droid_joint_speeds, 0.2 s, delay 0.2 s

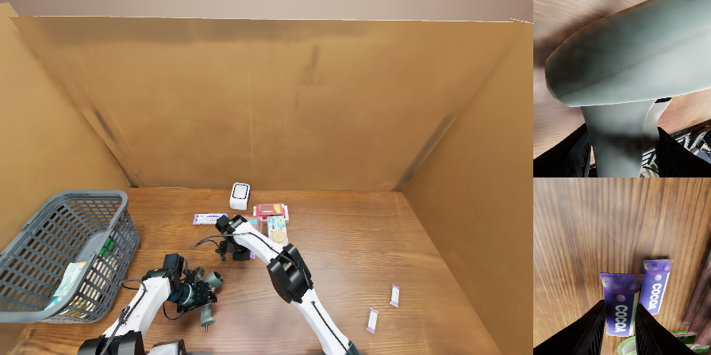R joints 45 143 125 -75 9 -45, 358 71 43, 11 -12 -99, 99 -1 11, 25. L joints 9 72 34 -55 30 -5, 173 187 75, 4 -49 -87, 25 -84 49, 49. Camera -45 -14 913, 71 0 -71, 1 -100 1

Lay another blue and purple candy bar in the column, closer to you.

[-0.01, -0.04, -0.08, 0.08, -0.01, -0.02, 0.81, 0.00, 0.00, 0.00, 0.00, 0.00, 0.00, 0.57]
